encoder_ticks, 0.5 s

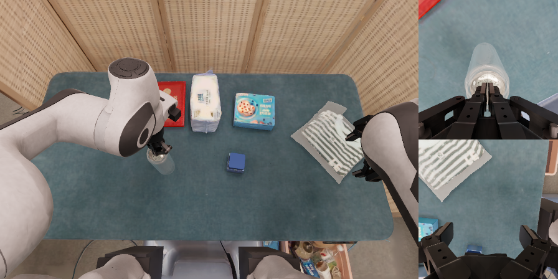R joints -9 -35 -14 -148 -7 113 29, 329 -395 312, -1 2 -100, -100 3 1, 85. L joints -13 -13 -4 -146 -1 124 -27, 374 134 202, -15 4 -99, -56 -83 5, 2. Camera 159 -19 856, 36 -1 -93, 1 -100 2
1950,1647,1886,361,1963,3334,2379,85,1905,1895,1997,383,2031,3458,1745,2

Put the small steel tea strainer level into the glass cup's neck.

1950,1647,1886,361,1963,3334,2379,85,1906,1892,1998,385,2032,3453,1746,0
